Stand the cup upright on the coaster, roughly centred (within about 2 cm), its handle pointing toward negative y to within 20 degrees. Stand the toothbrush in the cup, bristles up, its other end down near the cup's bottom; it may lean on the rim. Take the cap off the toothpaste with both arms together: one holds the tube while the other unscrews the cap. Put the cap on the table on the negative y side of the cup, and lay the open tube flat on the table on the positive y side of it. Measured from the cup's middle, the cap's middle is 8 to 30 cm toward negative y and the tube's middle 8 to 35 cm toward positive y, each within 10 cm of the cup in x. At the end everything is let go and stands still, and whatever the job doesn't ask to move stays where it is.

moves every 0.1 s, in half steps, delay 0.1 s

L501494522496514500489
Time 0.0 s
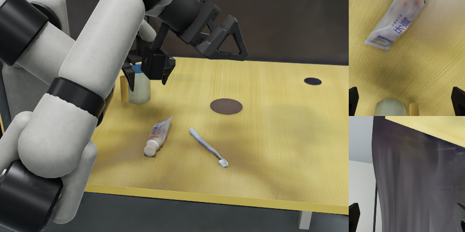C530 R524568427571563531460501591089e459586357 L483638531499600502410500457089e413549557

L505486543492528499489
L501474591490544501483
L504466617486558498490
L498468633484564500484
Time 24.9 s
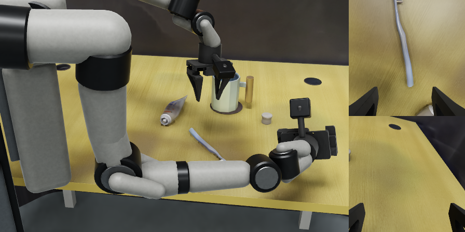C530 R584646484540518590590471466082e475628427 L524638509499599484406494466050e448564549

R509490477505496493506 L527548431512482501490
R505496491 L509554459504494500494
L505532495
L500514504
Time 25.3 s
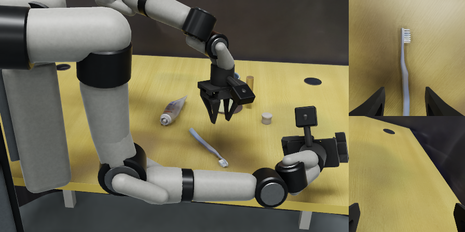C530 R586645479540513591589468466089e478627424 L529645495500599489410495456038e461571539

L500502504
L502500504
L502500504
L502500504
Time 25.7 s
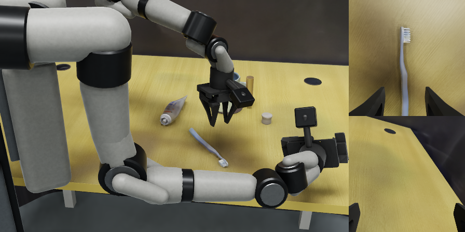C530 R586645479539513591589468466089e478627424 L529646496499599489411495455038e461572539

hold
hold
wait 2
L498522504
L495544505502502500500
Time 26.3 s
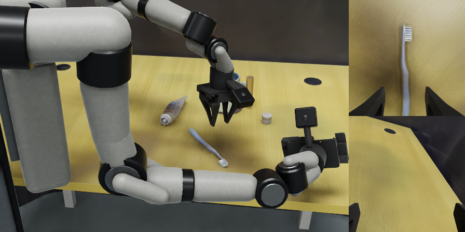C530 R586645479539513591589468467089e478627424 L529647496500600491411496455038e461573539

L489572507
L488586503
L490576499
L493562495
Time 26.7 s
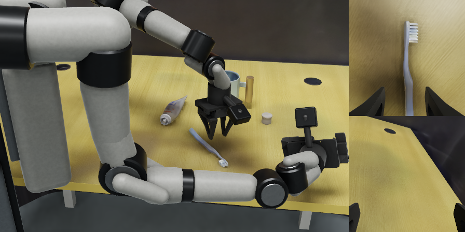C530 R586645479539513591589468467089e478627424 L528660498500600493411497455038e460579538

L499542492
L499532492
L499524494
L499522494
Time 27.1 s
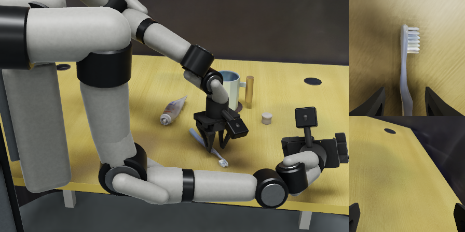C530 R586645479539513591589468467089e478627424 L528668498500600492411496455038e460584536

L500514496498502502462
L500506496498502502462
L500502496498502500477
L498500496498502500492
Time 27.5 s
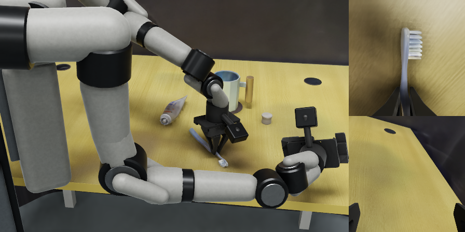C530 R586645479539513591589468467089e478627424 L528670498500600492411496455009e460585535

L498500496498502500492
L498500496498502500492
L500476498498500500492
L500452498496498498492
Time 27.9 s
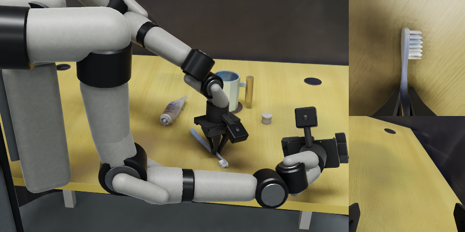C530 R586645479539513591589468467089e478627424 L528670497500600492410496456009e460585535

L503412508489496493492
L506384521485494488492
L521374557474488479492
L525380576461486471492
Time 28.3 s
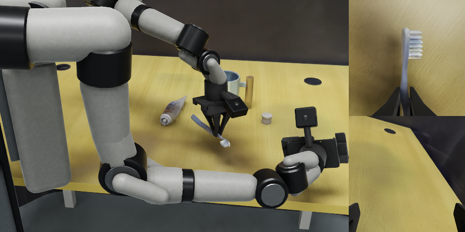C530 R586645479539513591589468467089e478627424 L528655496505599484410498457009e456580542

L526398598454482466492
L520418601450482466492
L521422595446484463492
L523418595446484463492
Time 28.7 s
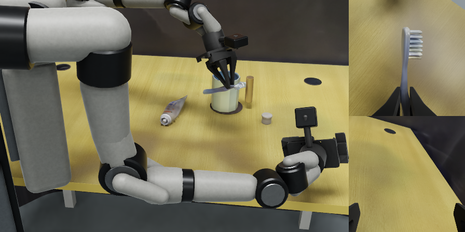C530 R586645479539513591589468467089e478627424 L537627514536580452416506446009e435578555

L527418596446484463492
L530420598446482463492
L532450603459488475492
L537478607470494482492
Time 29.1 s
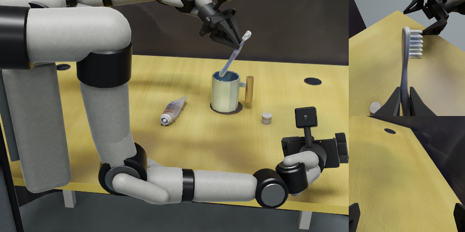C530 R586645479539513591589468467089e478627424 L544609534560545434424506435009e426583557

L536494583483496490492
L529498556495498495492
L517488522
L509484509
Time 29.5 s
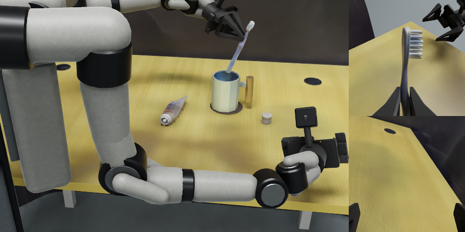C530 R586645479539513591589468467089e478627424 L549611548563535431426502433009e431587554

L504490500
L502492502
L502490500
L502492502
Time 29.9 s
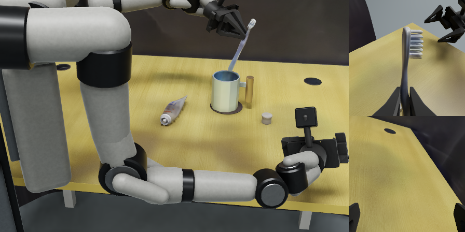C530 R586645479539513591589468467089e478627424 L550610549564534431426503433009e432587554

L500496502
hold
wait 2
L497518506
L495536509
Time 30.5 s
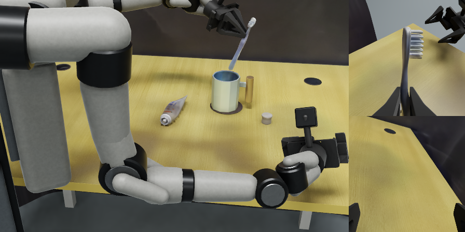C530 R586645479539513591589468467089e478627424 L550609550564534431426504433009e432587554

L490568517498496502492
L484594518496494503492
L481606520495492505492
L481602520498494504492
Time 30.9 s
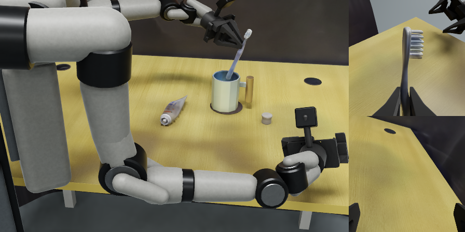C530 R586645479539513591589468467089e478627424 L548621554566533433428504431009e433591552

L488576515498496502492
L493560509
L495540505498498500492
L496530503
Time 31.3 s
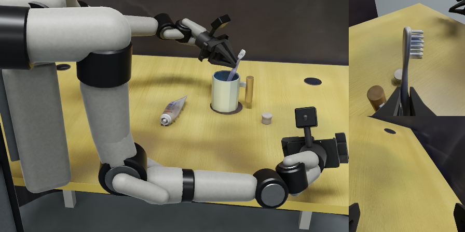C530 R586645479539513591589468467089e478627424 L546635557567533434429502429009e434596549

L496518502498498502530
L498512500498498502530
L500506498500500502524
L500506498500500502505
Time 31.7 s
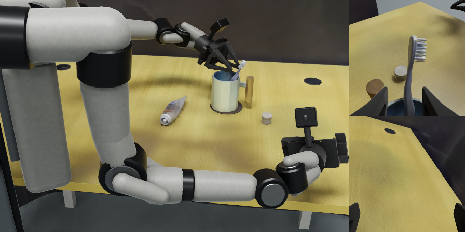C530 R586645479539513591589468467089e478627424 L546637558568533434430502429033e435598549

L498508500
L498508498
L498504498
L484492514
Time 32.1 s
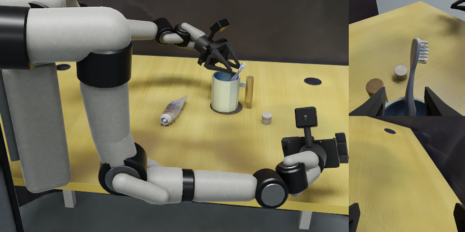C530 R586645479539513591589468467089e478627424 L546637558568533434430502429037e435598549

L468482530
L443468558500498500524
L429456574500498500524
L434464564500498502540
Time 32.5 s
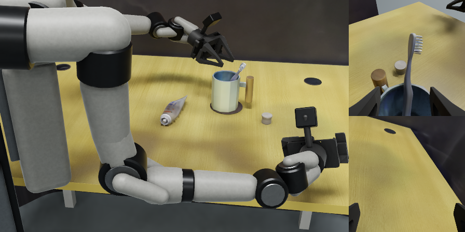C530 R586645479539513591589468467089e478627424 L539633564567533434430502429053e430595551

L450474546500500500531
L476488519500500500518
L491500505
hold
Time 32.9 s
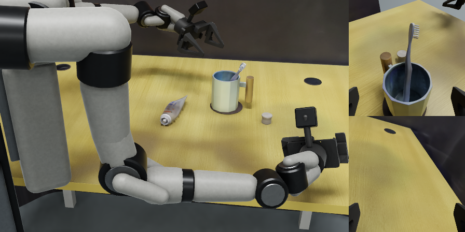C530 R586645479539513591589468467089e478627424 L530629572567534435430501429089e424592554

hold
hold
hold
hold
hold
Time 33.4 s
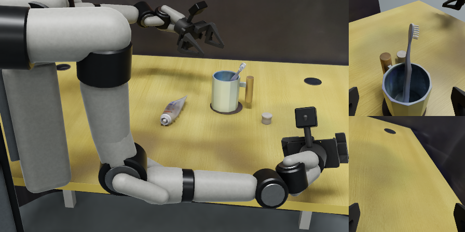C530 R586645479539513591589468467089e478627424 L530629572568534435430501429089e423592554

hold
hold
hold
hold
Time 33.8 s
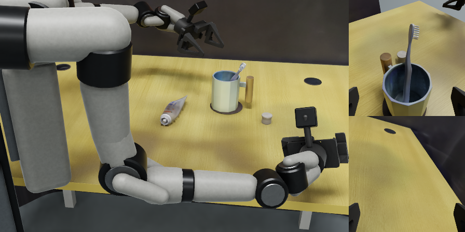C530 R586645479539513591589468467089e478627424 L530629572568534435430502428089e423592554

hold
hold
hold
hold
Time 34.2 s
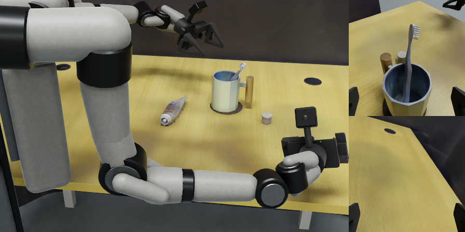C530 R586645479539513591589468467089e478627424 L530629572568534435430502428089e423592554

done
